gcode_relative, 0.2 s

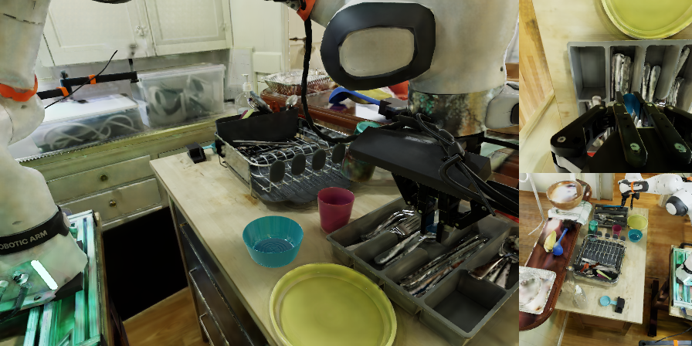R 567 -453 130, 17 0 -99, -4 100 0, 20. Camera 190 -641 404, 41 80 -44, 87 -48 -6

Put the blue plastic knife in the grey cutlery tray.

G91 G1 X6.0 Y1.3 Z-19.1 A0.0 B-0.3 C0.7 S0.2
